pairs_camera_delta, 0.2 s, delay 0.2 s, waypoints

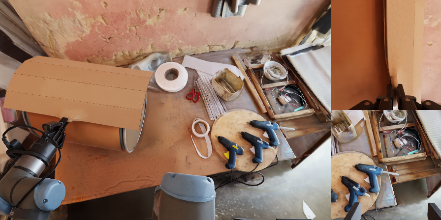R 668 66 666, 1 -3 100, 100 -2 -1, 87. L -382 44 730, 16 -68 72, 6 -72 -69, 9. Camera 1058, 0 -45 -89

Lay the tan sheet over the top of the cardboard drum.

L: position x=+0 y=+2 z=-1 rotation rx=+0.1 ry=+0.2 rz=-0.1 grip=+21
